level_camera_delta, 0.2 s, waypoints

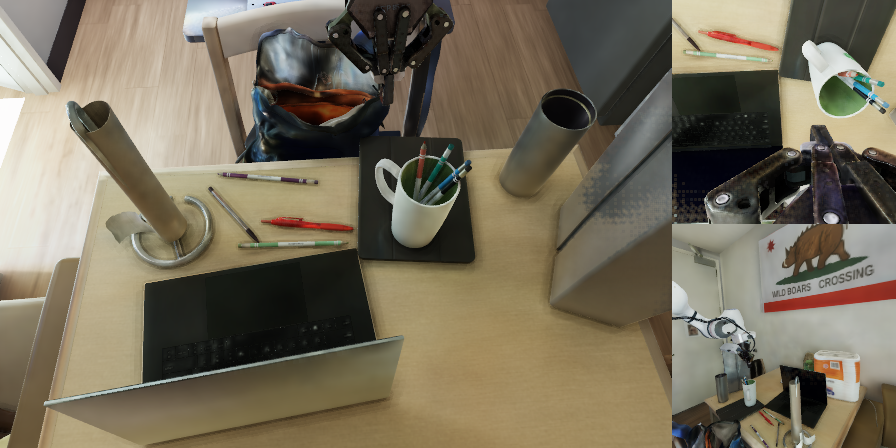R 55 364 354, 6 96 -27, 99 -2 13, 0. Camera 667, -1 89 45, 100 1 0

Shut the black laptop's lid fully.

R493505455492498501500
